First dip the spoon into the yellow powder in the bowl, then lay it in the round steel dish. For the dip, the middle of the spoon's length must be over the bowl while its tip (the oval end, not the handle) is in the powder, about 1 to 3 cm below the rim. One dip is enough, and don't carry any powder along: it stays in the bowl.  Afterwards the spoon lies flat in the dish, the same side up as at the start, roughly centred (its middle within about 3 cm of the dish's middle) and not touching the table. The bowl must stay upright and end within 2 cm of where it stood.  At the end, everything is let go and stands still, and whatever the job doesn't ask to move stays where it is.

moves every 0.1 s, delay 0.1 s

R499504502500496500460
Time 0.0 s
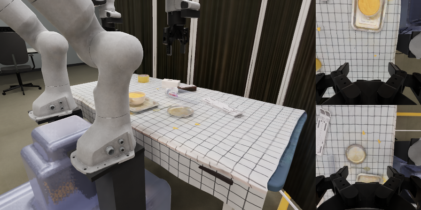C522 R518520446502600499431500427085e435436361 L428521535499600500431499428085e347435450

R499508505501493501460
R498516509501486502460
R497524514502480503465
R495535520502473504474
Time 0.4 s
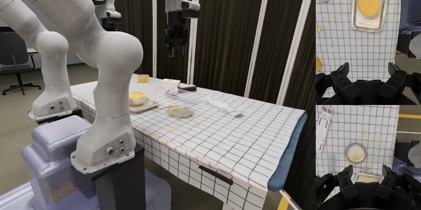C522 R518520447502600499437501423061e436436362 L428521535499600500431499428085e347435450

R493543523503468506483
R492549526502464507492
R492551527502462508500
R492553529501462508500
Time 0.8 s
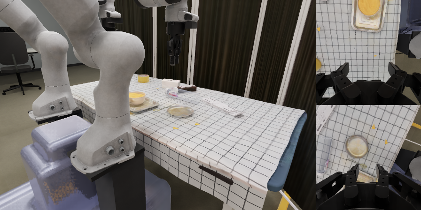C522 R517530453498600501464501407039e444433364 L428521535499600500431499428085e347435450

R492554529501462508500
R492556530500462508500
R492557531499461508500
R492560533498461508500
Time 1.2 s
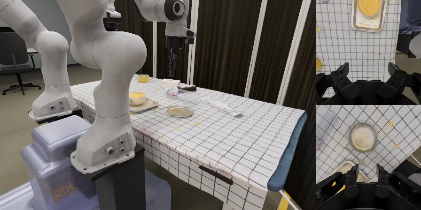C522 R514544460491600500501500400039e455429374 L428521535499600500431499428085e347435450

R493562535498461507500
R494567537497463507500
R494571538496464506500
R495568535496469505500
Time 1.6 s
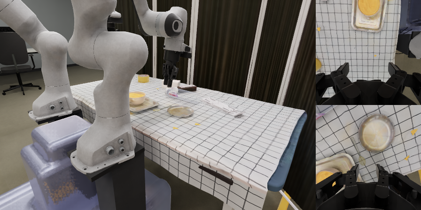C522 R510560468486599494539500408039e466428391 L428521535499600500431499428085e347435450

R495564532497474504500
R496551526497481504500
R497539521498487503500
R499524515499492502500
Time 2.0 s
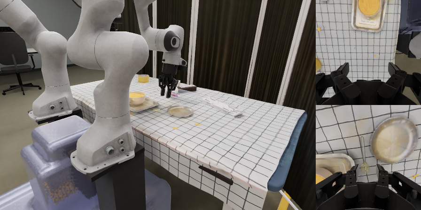C522 R508576475485598487560499420039e473432410 L428521535499600500431499428085e347435450

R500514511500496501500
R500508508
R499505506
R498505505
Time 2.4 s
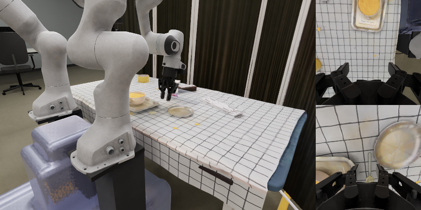C522 R509580478484598485564499423039e475434416 L428521535499600500431499428085e347435450

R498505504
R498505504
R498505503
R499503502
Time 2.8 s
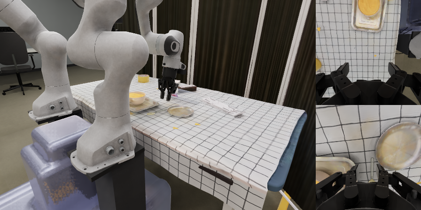C522 R508580478484598486564499423039e475435417 L428521535499600500431499428085e347435450

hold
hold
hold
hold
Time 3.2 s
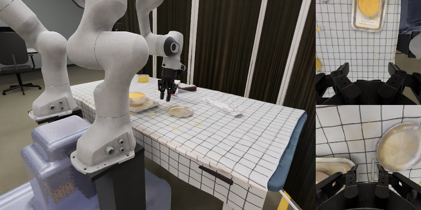C522 R508581479484598486564499423039e475435418 L428521535499600500431499428085e347435450

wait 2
R496502491501500500485
R492505483501500500485
R487513473500500500487
R483519465
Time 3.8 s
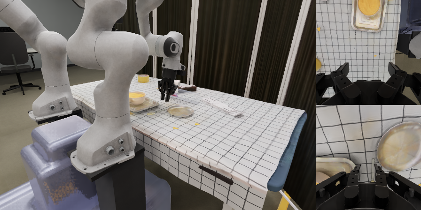C522 R508582478484598486564500423026e475435418 L428521535499600500431499428085e347435450

R485521470
R488521478
R493517487
R496514493
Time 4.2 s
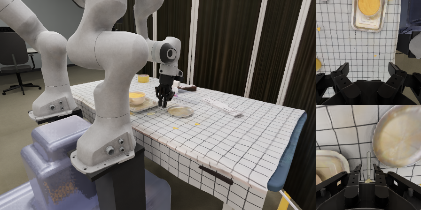C522 R504588471484598486564499423024e475435418 L428521535499600500431499428085e347435450

R498511496
R499509497
R499507497
R499506497
